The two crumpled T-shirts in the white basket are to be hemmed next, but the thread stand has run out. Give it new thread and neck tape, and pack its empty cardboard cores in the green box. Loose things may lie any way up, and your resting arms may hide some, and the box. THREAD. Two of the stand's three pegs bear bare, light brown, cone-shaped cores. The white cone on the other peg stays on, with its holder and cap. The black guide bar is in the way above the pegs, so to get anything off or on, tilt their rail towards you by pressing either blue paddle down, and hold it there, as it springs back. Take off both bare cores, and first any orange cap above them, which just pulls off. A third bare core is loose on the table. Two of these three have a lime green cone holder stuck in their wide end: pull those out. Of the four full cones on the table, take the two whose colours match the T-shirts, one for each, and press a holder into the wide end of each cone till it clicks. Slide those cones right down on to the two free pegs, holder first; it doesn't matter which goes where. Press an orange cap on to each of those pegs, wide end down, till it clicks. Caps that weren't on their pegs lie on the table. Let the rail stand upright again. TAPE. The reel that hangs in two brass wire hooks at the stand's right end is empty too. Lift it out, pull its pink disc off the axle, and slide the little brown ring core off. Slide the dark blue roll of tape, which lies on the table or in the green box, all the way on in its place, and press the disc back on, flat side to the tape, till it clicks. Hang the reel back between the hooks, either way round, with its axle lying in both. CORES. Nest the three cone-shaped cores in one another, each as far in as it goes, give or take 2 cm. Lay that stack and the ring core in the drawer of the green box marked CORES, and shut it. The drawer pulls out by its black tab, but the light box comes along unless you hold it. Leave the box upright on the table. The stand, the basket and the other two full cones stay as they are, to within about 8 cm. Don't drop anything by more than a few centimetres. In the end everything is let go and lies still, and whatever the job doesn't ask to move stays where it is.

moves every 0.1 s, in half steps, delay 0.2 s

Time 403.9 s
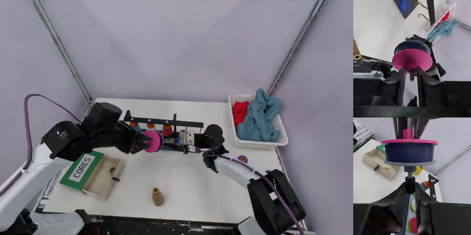C551 R485650343401490493500444583017 L479634332546572552539431561021

L499504497
L500504496
L500502496
L500502496
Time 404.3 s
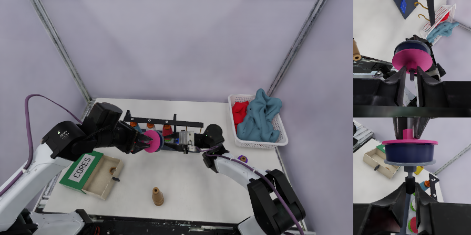C551 R485651343401491493500444583017 L479635332547572551538431562021

L500502496
L499502497
L499502497
L500502496
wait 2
L499502497498500499527
L498502499498500499527
L499502497498500499525
L496494502
L495494504
L494494506
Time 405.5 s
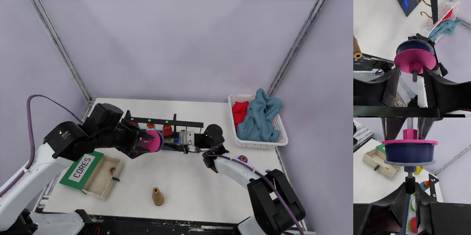C551 R485651343401490493500444583017 L480636331548573549539432563047

L494494506
L495494504
L495494504
R520522510498510492490 L484476492
R542542519498520485490 L472458480
R549550524496524481490 L468452475
R562558529493532477490 L473458479
R569562541494536475490 L480478483
